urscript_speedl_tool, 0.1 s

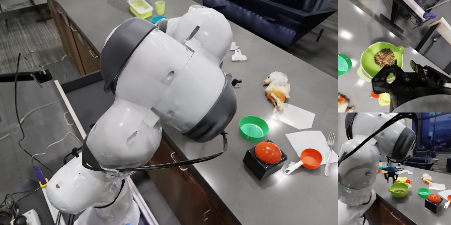R 43 638 718, -16 99 -3, -90 -14 41, 53. Camera 787, 0 72 69, 100 0 0

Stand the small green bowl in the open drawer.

speedl(in_tool([-0.017, -0.143, -0.028, -0.04, 0.02, -0.14]), a=5)
rq_move(102)
